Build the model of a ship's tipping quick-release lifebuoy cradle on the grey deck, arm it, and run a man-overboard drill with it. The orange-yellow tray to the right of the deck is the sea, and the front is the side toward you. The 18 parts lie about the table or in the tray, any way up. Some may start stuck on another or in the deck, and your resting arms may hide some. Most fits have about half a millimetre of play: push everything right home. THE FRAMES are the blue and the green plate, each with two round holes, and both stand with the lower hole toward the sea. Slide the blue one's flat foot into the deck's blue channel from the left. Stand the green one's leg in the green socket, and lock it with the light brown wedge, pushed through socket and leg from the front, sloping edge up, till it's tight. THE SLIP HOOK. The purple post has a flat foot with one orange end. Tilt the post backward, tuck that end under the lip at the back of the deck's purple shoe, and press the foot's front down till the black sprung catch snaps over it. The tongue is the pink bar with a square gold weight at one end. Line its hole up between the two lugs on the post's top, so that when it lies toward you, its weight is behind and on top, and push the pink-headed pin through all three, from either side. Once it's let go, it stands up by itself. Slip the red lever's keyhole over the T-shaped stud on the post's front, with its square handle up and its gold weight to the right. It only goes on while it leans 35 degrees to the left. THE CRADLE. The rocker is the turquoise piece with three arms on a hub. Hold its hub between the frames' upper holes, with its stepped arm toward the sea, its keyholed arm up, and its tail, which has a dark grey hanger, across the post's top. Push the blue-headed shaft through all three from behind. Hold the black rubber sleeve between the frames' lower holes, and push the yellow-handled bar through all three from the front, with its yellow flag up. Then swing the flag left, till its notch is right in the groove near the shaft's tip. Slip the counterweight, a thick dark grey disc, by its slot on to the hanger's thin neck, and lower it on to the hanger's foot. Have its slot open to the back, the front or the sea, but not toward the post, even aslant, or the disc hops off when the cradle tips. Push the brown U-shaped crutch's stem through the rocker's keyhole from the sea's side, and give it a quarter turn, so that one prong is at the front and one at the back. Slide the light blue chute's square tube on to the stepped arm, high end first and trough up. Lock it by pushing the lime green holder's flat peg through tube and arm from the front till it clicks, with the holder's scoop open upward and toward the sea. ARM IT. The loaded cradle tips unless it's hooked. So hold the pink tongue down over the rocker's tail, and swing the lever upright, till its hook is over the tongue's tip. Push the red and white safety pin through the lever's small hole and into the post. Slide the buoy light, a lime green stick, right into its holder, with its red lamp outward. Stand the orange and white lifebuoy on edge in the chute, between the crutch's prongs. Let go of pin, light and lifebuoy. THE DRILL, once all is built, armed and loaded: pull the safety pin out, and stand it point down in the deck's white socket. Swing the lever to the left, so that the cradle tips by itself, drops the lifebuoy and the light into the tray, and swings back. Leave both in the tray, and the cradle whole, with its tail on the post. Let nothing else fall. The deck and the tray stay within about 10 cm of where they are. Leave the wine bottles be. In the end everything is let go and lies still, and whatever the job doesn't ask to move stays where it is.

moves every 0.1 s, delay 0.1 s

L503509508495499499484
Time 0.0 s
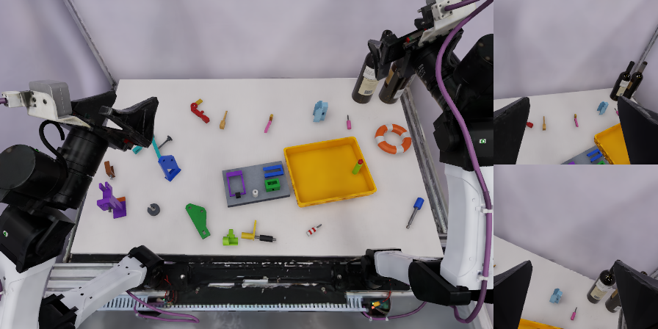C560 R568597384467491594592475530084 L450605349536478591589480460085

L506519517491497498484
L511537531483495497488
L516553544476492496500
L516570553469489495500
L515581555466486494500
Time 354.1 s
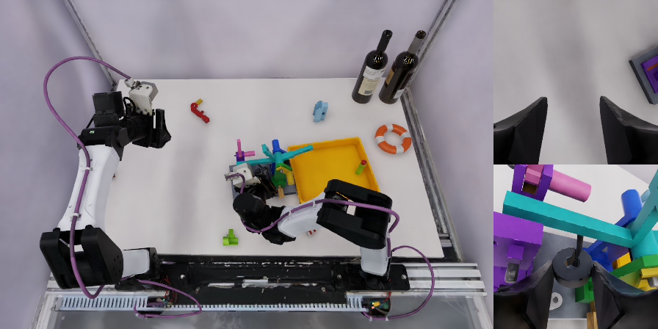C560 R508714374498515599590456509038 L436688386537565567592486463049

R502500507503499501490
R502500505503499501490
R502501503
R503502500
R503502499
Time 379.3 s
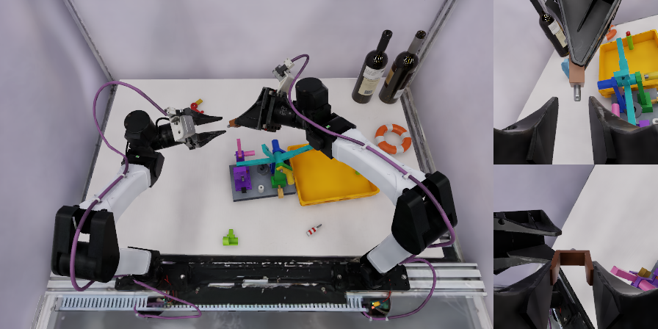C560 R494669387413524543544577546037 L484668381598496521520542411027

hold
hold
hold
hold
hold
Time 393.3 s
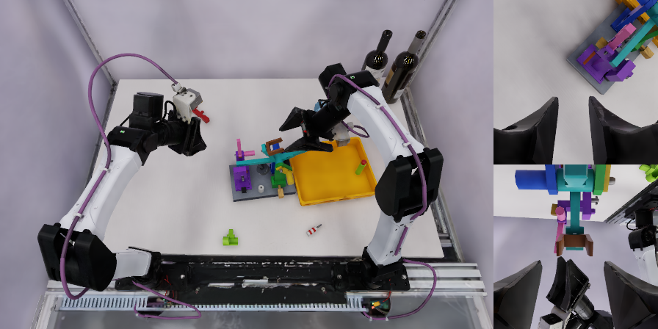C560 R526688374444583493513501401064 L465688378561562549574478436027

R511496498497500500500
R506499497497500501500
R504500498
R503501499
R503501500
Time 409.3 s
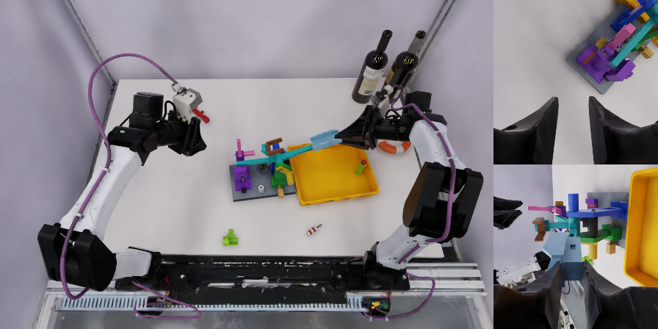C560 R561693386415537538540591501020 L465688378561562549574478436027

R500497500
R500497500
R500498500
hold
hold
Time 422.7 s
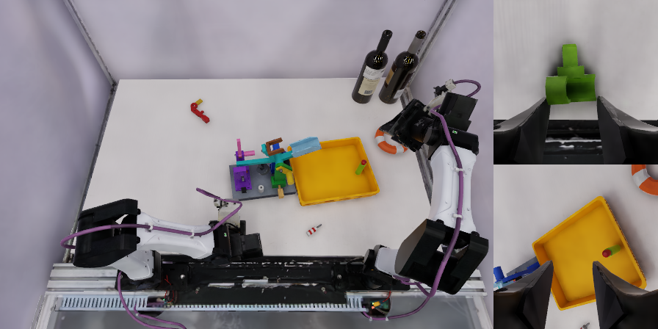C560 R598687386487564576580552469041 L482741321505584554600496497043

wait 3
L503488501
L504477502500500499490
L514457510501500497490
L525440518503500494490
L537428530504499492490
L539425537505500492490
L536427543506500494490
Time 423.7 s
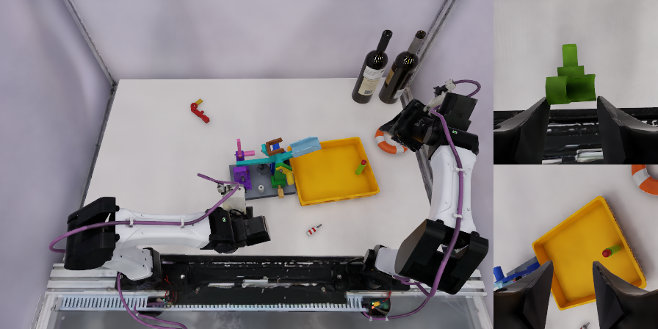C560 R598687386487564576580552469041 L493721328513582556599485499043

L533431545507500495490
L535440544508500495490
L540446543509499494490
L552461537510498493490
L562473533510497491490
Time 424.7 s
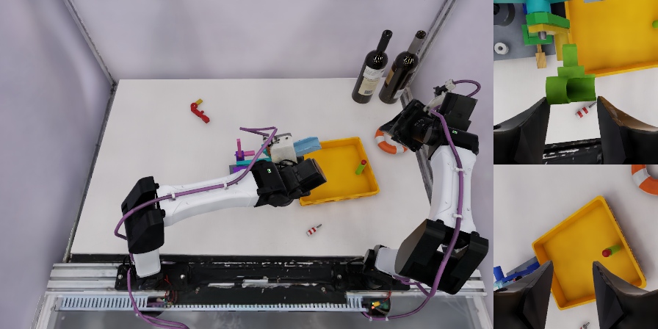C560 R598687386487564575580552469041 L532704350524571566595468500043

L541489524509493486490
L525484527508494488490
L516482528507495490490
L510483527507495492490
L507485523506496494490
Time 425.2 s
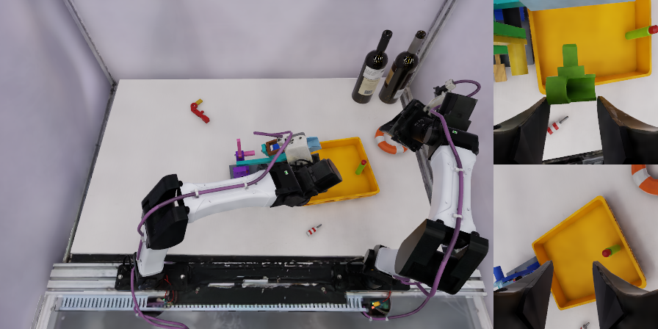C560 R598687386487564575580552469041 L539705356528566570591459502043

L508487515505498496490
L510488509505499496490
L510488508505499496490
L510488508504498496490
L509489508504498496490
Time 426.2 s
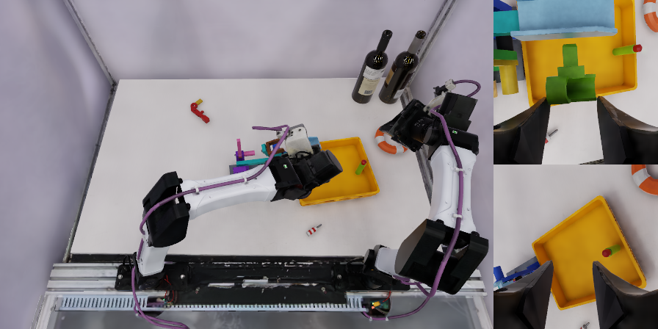C560 R598687386487564575580552469041 L542702360529562573590456502043

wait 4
L500501500
L500501501
L499501503
L499501505
L499501506
L499501506
L500501504
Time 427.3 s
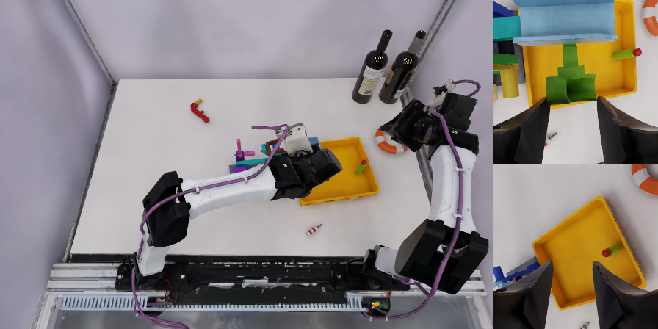C560 R598687386487564575580552469041 L541702361528562573590456503043

L500501502
hold
hold
L500500501
L500500502
L500500504
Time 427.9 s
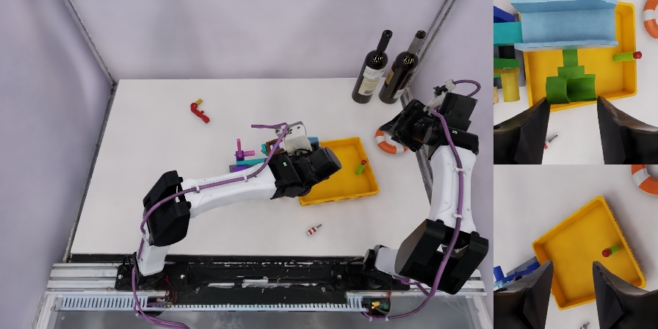C560 R598687386487564575580552469041 L541701362528561574590456503043

L501501505499501501490
L501501504
L501501504
hold
hold
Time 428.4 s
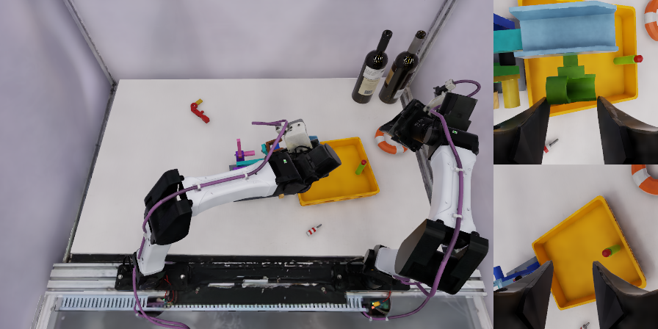C560 R598687386487564575580552469041 L541702364528562574590457503043

hold
hold
L501500503498498500490
L501499505497495500490
L500500506498496500490
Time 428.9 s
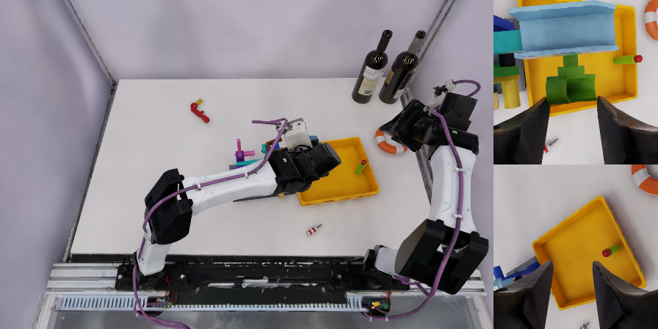C560 R598687386487564575580552469041 L542701365528562573590457503043

L496502506499499500490
L493503505501501500490
L492503504502503500490
L494502503501501500490
L494498502500498500490
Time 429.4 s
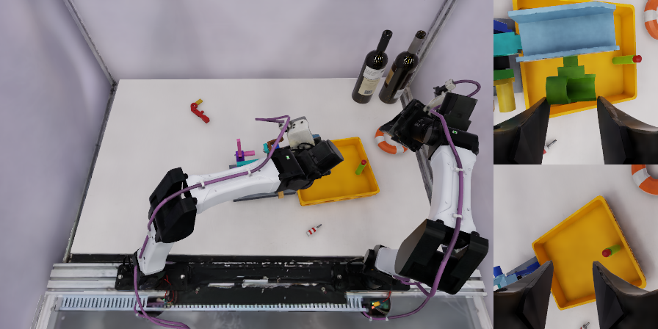C560 R598687386487564575580552469041 L543703365529563572590457501043

L494496502500496499490
L494496502500496499490
L494497502500497499490
L494497502500497500490
L494497502500497500490
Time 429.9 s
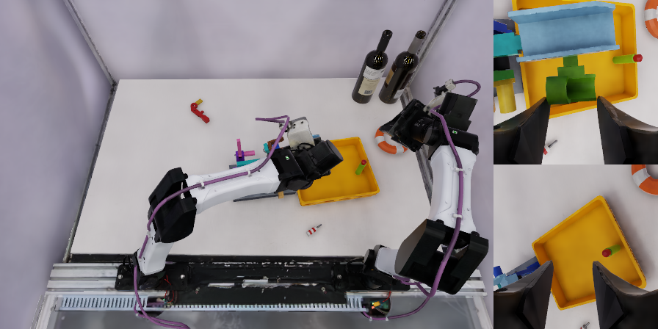C560 R598687386487564575580552469041 L543702365529563572590457501043

L494497502500497500490
L494498502
L494498502
L494498502
L494498502
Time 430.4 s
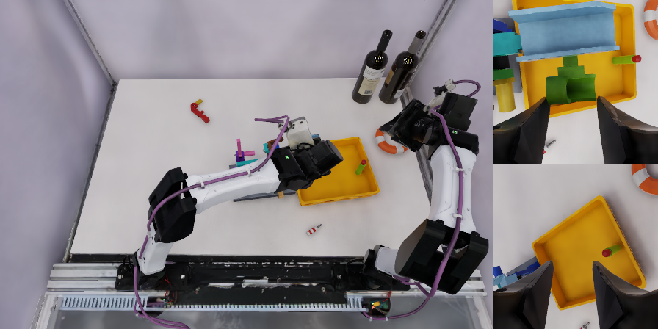C560 R598687386487564575580552469041 L543702365529563572590456503043

L495498502
L496498502
L497497502
L499497502
L499497502
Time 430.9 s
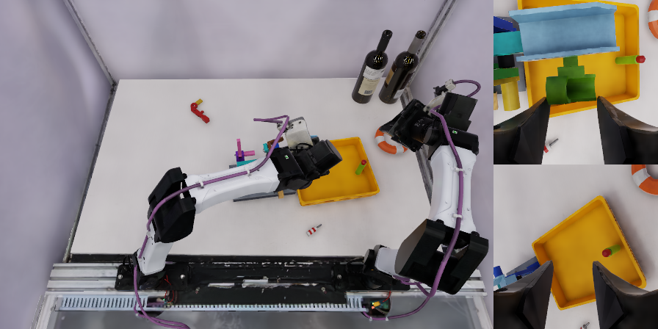C560 R598687386487564575580552469041 L541702366527564572590457504043

hold
L502500498
L502501498
L502501498
L502501498
L502501498
L502501498
L502501498
L502501498
L503500501500496499490
L504500504500491499490
L501500506501495499490
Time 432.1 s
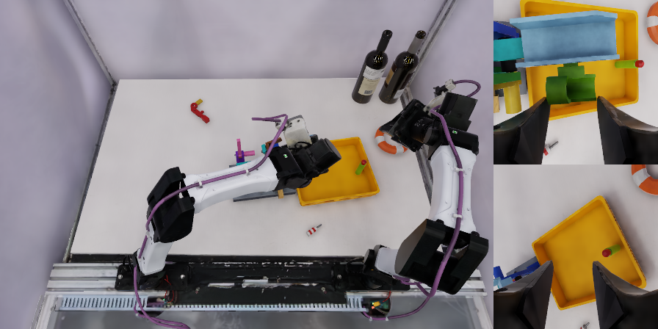C560 R598687386487564575580552469041 L541701366526563573590456506043

L499502507503500501490
L498503507504504501490
L498503506504505501490
L499500506502501501490
L501499506500497500490
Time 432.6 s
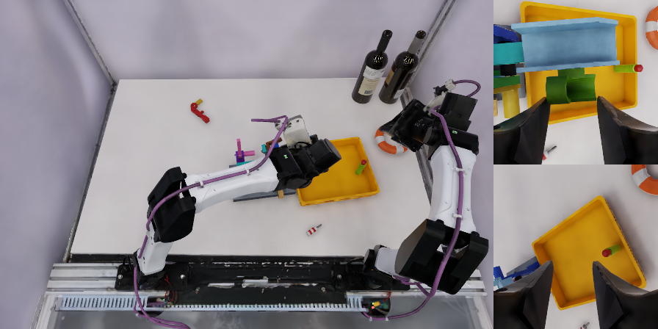C560 R598687386487564575580552469041 L541702368526561575590456505043

L502501505501496501490
L502502505503496501490
L501501508501498501490
L499500509497500500490
L500500508496501500490
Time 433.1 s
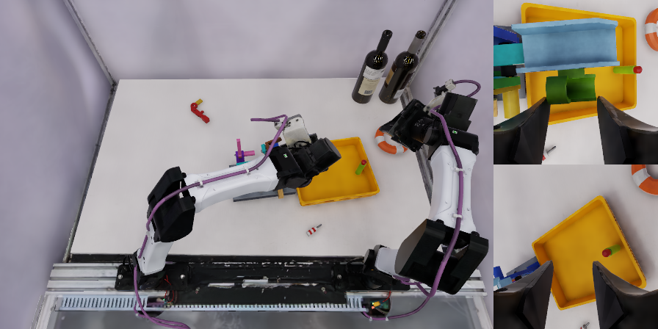C560 R598687386487564575580552469041 L541701368525562575590456506043

L500500507495502500490
L501501506499500501490
L502502505502499501490
L502502505503498502490
L502502505503498502490
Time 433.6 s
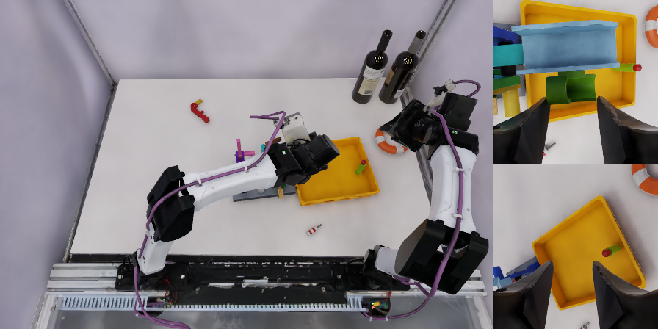C560 R598687386487564575580552469041 L541701368526564572589456506043

L502502506503498502490
L502502506503498502490
L502502506503498502490
L502502505503499501490
L501501503
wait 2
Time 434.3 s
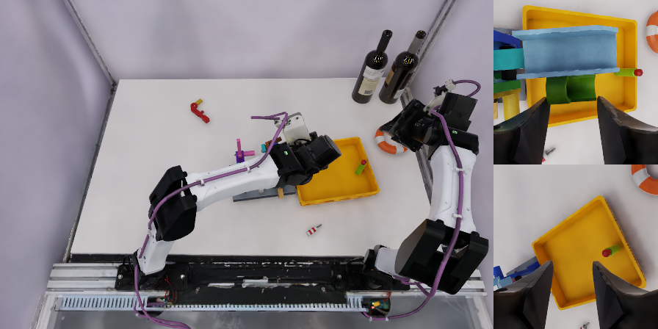C560 R598687386487564575580552469041 L541701369524562574590457507043

hold
hold
hold
hold
hold
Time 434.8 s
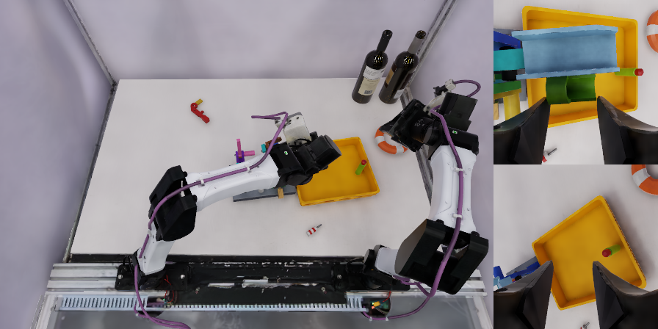C560 R598687386487564575580552469041 L541701369524562574590457506043

hold
hold
hold
hold
hold
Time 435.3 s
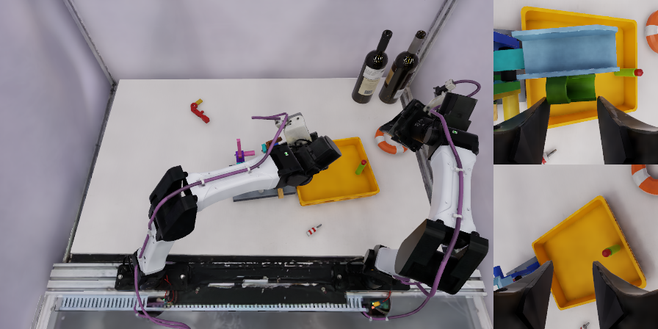C560 R598687386487564575580552469041 L541702369525562575590457506043

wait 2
L499499502
L498499504499499500490
L498499505
L498499506499498501490
L498499506
L498499506
L498499505
L498499506
L498499505
L498498505
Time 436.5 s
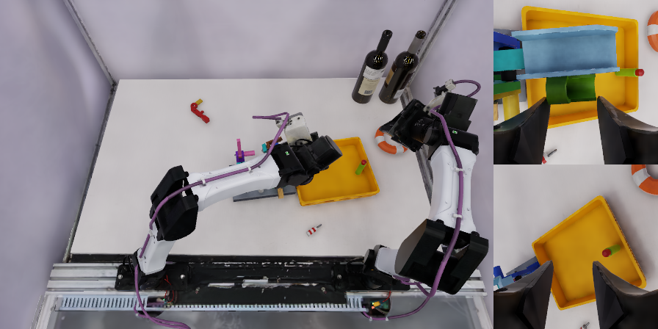C560 R598687386487564575580552469041 L541702369524563574591458506043

L498498505
L498498504
L499499502
hold
hold
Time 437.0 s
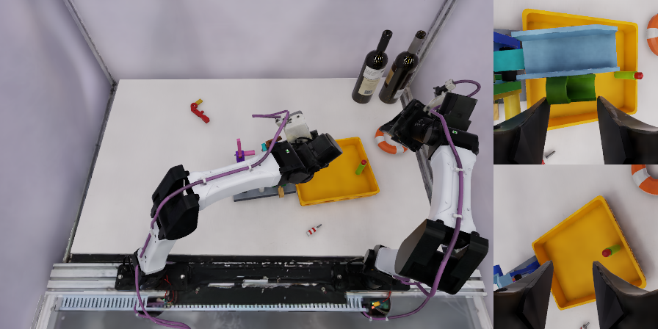C560 R598687386487564575580552469041 L541701370523562575590457508043

L499500500500500500528
L499500500500500500528
L499500500500500500527
L504502493
L510502484498505499500
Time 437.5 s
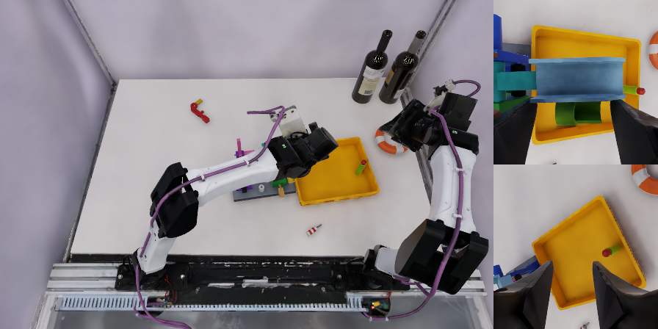C560 R598687386487564575580552469041 L538701375519561577590458511070

L510503484498505500500
L508503485498504500500
L506503489498504500500
L503503493498502500500
L501503496
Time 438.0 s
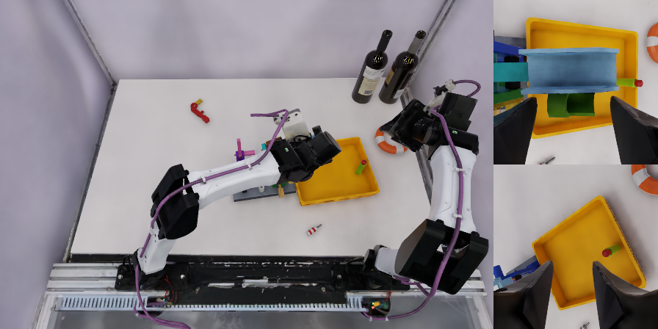C560 R598687386487564575580552469041 L540701372521561576590457509070

L500503498
L499502498
L499502499
L499502499
L498502500
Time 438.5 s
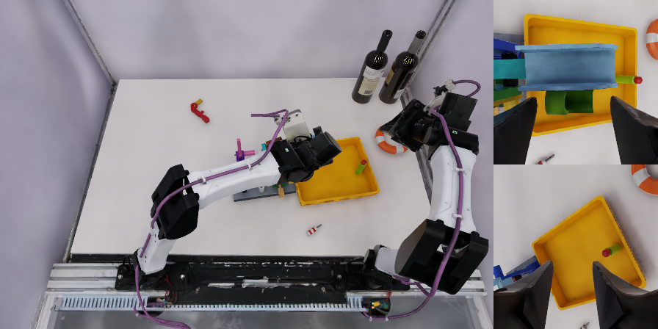C560 R598687386487564575580552469041 L541701372523562575590457508070

L498501500
L498501500
L498501500
hold
hold
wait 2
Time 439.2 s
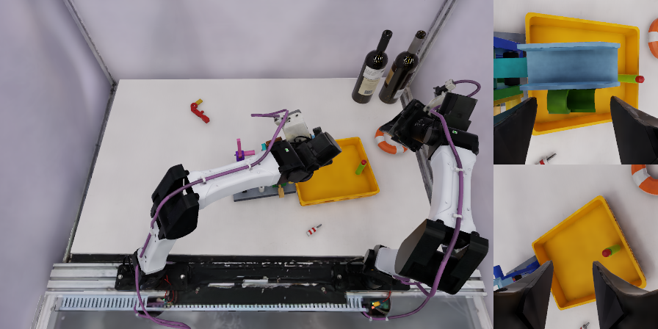C560 R598687386487564575580552469041 L540701371522562575590458509070

L499494495500501499500
L499488490
L496481487
L494474485
L492461489503499497500
L491450495505498495500
L490440508509495492500
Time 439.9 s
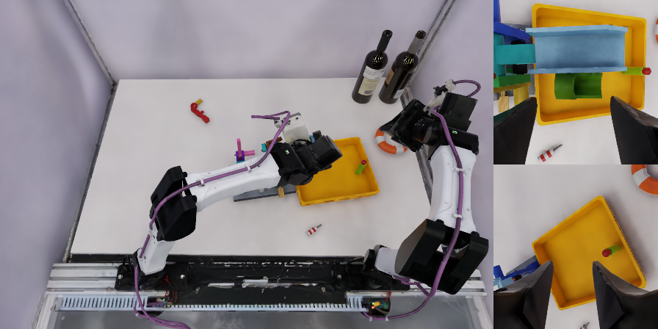C560 R598687386487564575580552469041 L539699367521564574591460509070

L488436519511492492500
L486436530514489492500
L484436536515487492500
L475443545515485495500
L469450551515483497500
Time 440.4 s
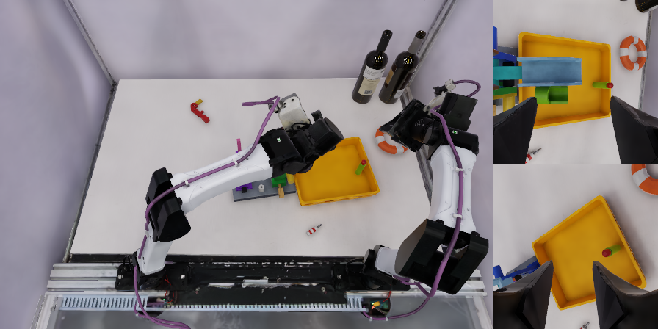C560 R598687386487564575580552469041 L538679375522552582585449510070

L457470560514482504500
L448490566512482512500
L439512569508482519500
L434524571505482522500
L431532564502483523500
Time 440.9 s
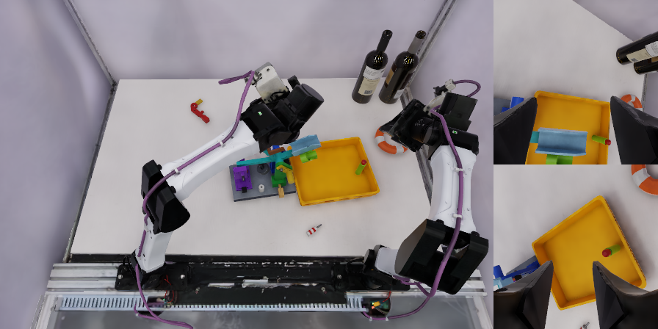C560 R598687386487564575580552469041 L519673397499543590585453523070

L429539558500484525500
L427541550498485525500
L426540546497486525500
L422538541496486524500
L420536537495486523500
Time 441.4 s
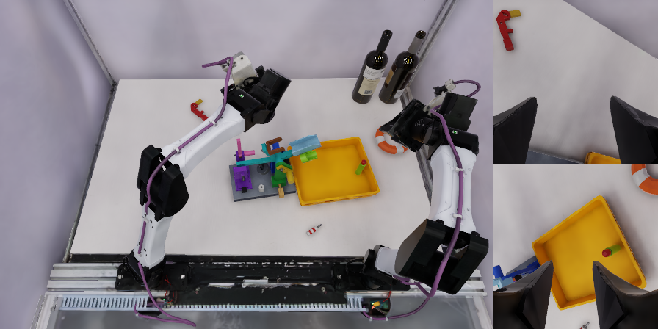C560 R598687386487564575580552469041 L492686416472544585589478541070

L417536531494486523500
L416536528493485523500
L416538523492485522500
L417540520491485521500
L425542516492486519500
